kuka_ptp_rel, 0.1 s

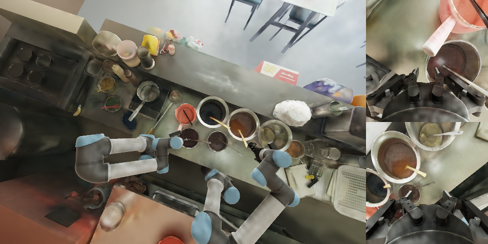R joints -204 -117 116 -90 -90 19, 332 -333 322, 1 -1 -100, -68 -74 0, 85. L joints -246 -116 150 -127 -89 -107, 227 155 103, 3 -4 -100, 64 -76 5, 45. Camera 252 135 1257, 12 4 -99, 35 -94 0

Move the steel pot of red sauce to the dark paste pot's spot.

L: PTP_REL {A1 0.03, A2 1.27, A3 0.45, A4 -1.49, A5 0.02, A6 0.05}
L: GRIP(39.7)
